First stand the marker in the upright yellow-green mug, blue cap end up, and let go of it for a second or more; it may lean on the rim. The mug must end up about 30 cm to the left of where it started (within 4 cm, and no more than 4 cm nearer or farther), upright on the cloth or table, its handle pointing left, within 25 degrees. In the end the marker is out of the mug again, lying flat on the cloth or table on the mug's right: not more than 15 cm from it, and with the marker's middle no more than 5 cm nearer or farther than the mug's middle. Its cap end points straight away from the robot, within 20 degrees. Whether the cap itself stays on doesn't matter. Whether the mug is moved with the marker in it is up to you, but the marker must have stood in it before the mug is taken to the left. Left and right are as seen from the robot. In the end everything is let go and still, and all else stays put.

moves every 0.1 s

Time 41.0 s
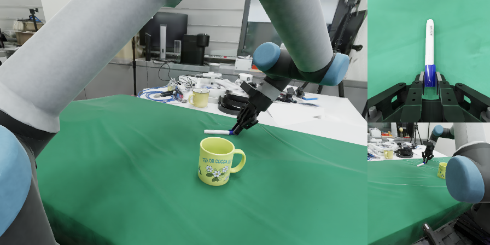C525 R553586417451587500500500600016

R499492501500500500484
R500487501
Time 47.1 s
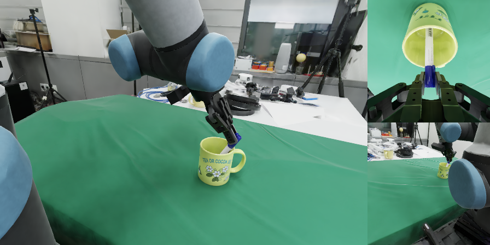C525 R532559354552583481534500594016

R498503501499500499490
R498504501499500499520
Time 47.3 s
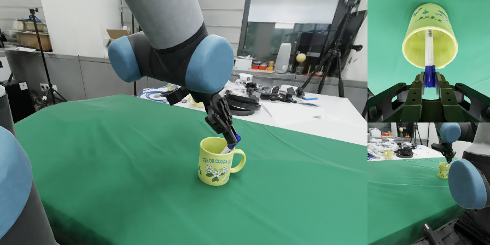C525 R532559354552583481534500594016

R499502501500500499520
R499501502500499500520
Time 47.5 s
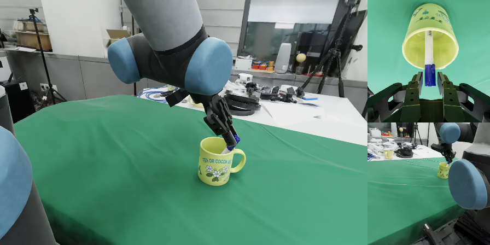C525 R532560354553583481534500594031

R499500502500499500511
R496495502501500504500
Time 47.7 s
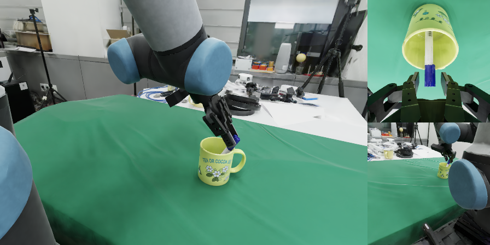C525 R532560354552583481534501594036

R495489503503500507500
R493484504504500509500
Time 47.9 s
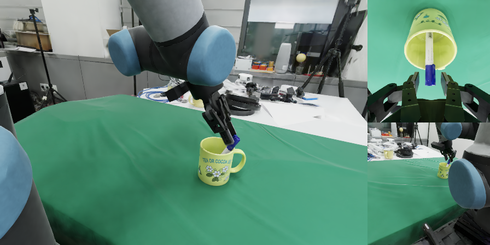C525 R531558354548586482534501594036

R494484504504499509500
R496487503503500507500
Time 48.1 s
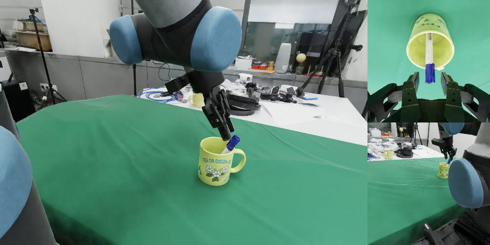C525 R529556354544588484534500594036

R499492502502500503500
R501496501
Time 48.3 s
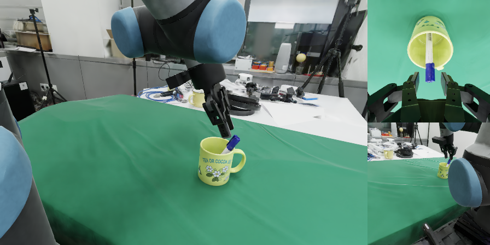C525 R529555355541590485534500594036

R502498501
R501498501
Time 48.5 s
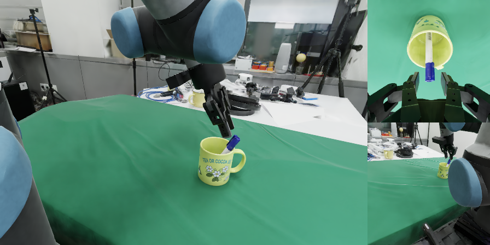C525 R529555355541590485534500594036

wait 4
R499502506502499506492
R497505512504499512492
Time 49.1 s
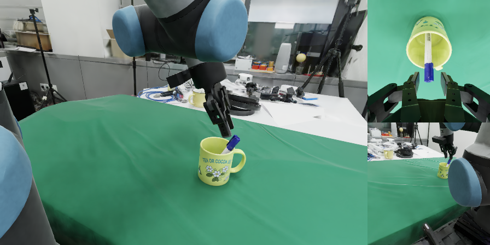C525 R529555356538592487533500594032

R498505511504499512492
R497505510504499512500
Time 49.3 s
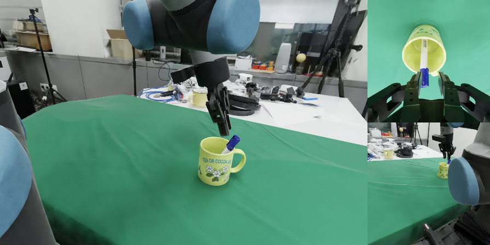C525 R528556358530595489533500594028

R497506511505499513500
R498506510504499511500
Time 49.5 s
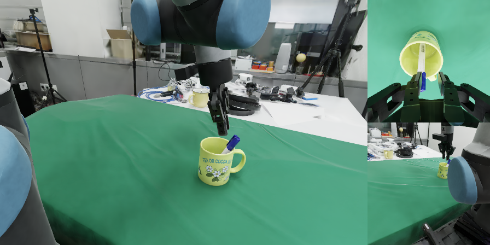C525 R528556360524597492532500595027

R498506510504499511500
R497507511504499513500
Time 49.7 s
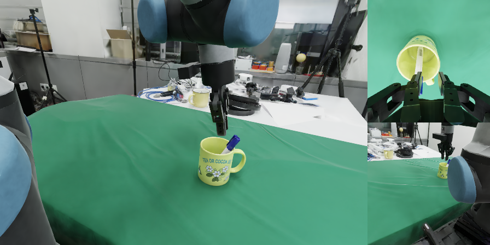C525 R527558362516599495531500595027

R498506510504500512500
R500508508503500510500
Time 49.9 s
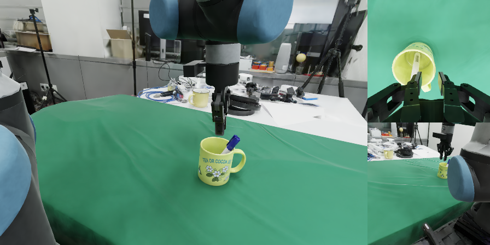C525 R526558364509600497531500595027

R502511507502500509500
R502512508503500509500
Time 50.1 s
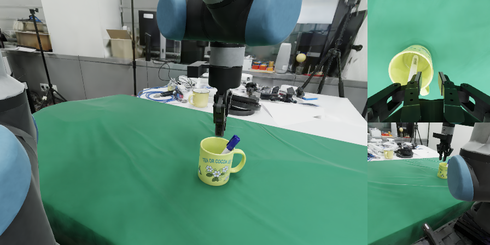C525 R527561366503600499531500595027

R502513504501500505500
R501513501
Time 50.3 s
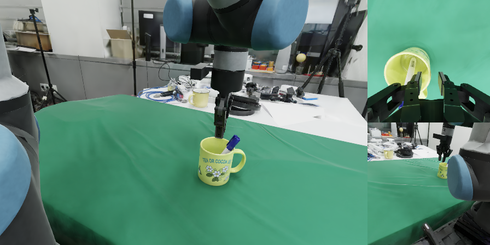C525 R527563366500600500531500595027

R501515499
R499515499
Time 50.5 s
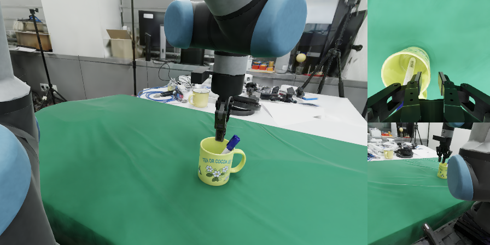C525 R527565366500600500531500595027

R499514499
R499513499
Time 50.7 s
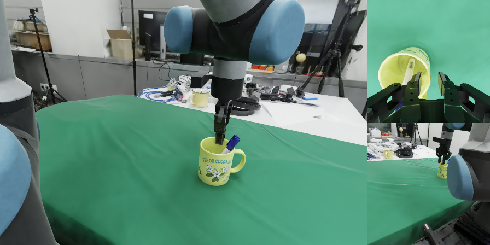C525 R527567366500600500531500595027

R499509499
R498509499
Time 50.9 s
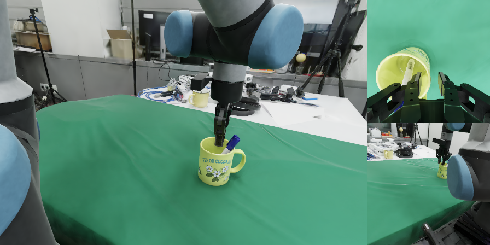C525 R528568366500600500531500595027

R498508499
R498506499500500501472
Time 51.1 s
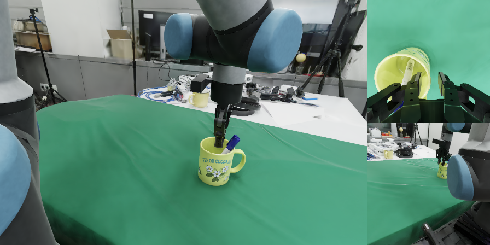C525 R528569366500600500531500595027

R498502499500500501472
R498501499500500500474
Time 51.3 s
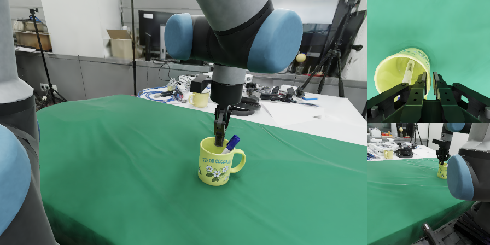C525 R527569366500600500531500595010

R499501499500500500490
R500501499500500500494
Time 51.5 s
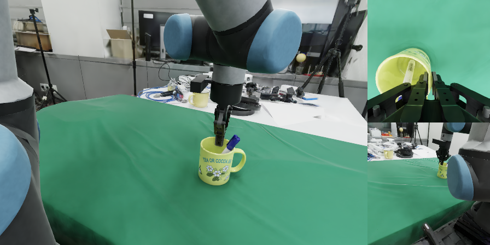C525 R527569366500600500531500595006

R499500499500500500494
R499500499500500500494
hold
R500494500
